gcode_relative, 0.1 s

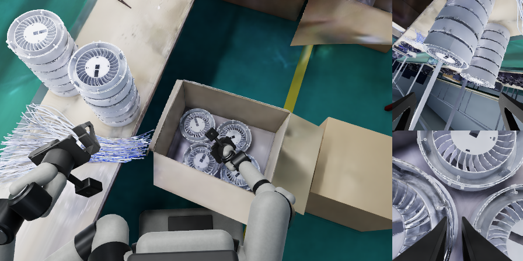R 428 -115 -308, 43 38 -82, 67 -74 1, 16. L 275 241 363, 79 -2 -62, -29 88 -39, 89. Camera 30 -23 1075, 32 -1 -95, -4 -100 0

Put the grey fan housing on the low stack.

T1 G91 G1 X-0.4 Y-0.2 Z-0.5 A0.0 B0.0 C0.0 S16.4
T2 G91 G1 X0.0 Y0.0 Z0.0 A0.0 B0.0 C0.0 S89.1
